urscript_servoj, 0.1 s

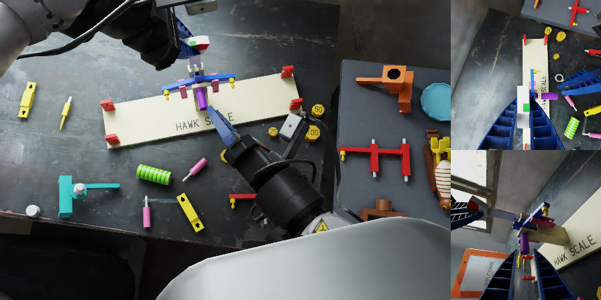R joints 2 -25 41 -106 75 20 69, 408 -41 119, 91 37 -17, -2 -38 -92, 24. L joints -98 32 -94 -46 -44 -62 -22, 500 -23 205, -1 -50 -87, -100 3 0, 15. Camera 126 7 869, 28 -7 -96, -23 -97 0
servoj([0.0371, -0.4418, 0.7195, -1.8499, 1.3124, 0.3443, 1.1978]) # right
rq_move(196) # right
servoj([-1.7145, 0.5605, -1.6378, -0.7974, -0.7759, -1.0776, -0.3753]) # left
rq_move(217) # left

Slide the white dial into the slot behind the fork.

servoj([-1.7036, 0.5532, -1.6370, -0.7858, -0.7765, -1.0722, -0.3645]) # left
rq_move(255) # left
